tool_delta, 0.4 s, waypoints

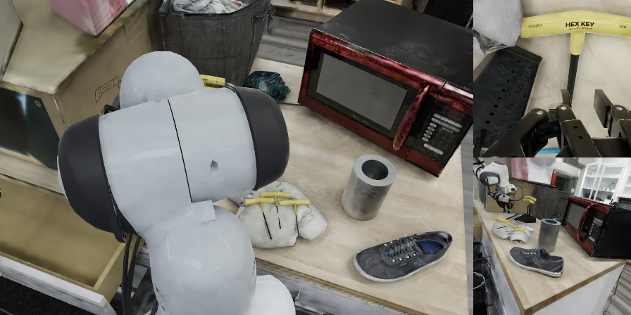R -167 778 674, -20 92 33, -88 -1 -48, 31. Camera 854, 0 76 66, 100 1 0

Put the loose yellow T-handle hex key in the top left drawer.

R498501544500500496501
